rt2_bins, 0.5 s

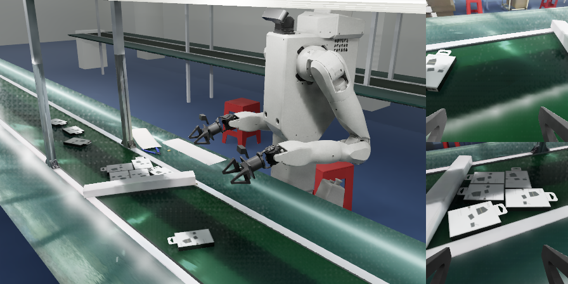R 446 -252 148, 93 0 -36, -1 -100 -3, 89. L 450 238 151, 94 -2 -34, -2 -100 2, 89. Camera 1061 1696 879, -33 -88 -34, -94 35 0

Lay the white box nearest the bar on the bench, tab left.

0 146 126 124 127 163 174 33 128 128 128 128 128 128 2
